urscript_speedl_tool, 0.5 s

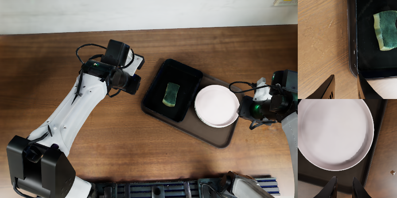R 323 633 195, -7 96 25, 95 15 -29, 18. L -58 633 304, 31 90 30, 88 -16 -45, 26. Camera 790, 0 93 36, 100 0 0

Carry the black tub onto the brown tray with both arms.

speedl(in_tool([0.003, 0.000, -0.001, 0.00, 0.00, -0.01]), a=5) # right
rq_move(205) # right
speedl(in_tool([-0.002, -0.001, 0.001, 0.00, -0.01, 0.00]), a=5) # left
rq_move(185) # left
